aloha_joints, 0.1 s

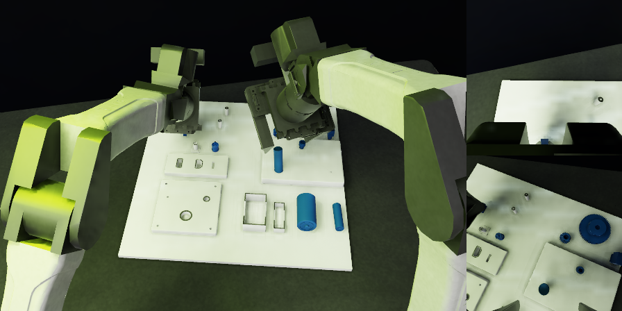R joints 9 104 78 -32 1 1, 418 -184 94, 53 6 -84, 14 -99 1, 74. L joints -28 142 114 -16 -10 -9, 557 -17 26, 71 -18 -68, -25 -97 -1, 7. Camera -131 12 717, 65 -12 -75, -19 -98 0
[-0.482, 2.471, 1.989, -0.283, -0.173, -0.155, 0.10, 0.164, 1.813, 1.360, -0.550, 0.026, 0.016, 1.00]

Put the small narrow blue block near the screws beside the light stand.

[-0.471, 2.408, 2.061, -0.406, -0.166, -0.148, 0.00, 0.176, 1.836, 1.394, -0.641, 0.012, 0.036, 1.00]
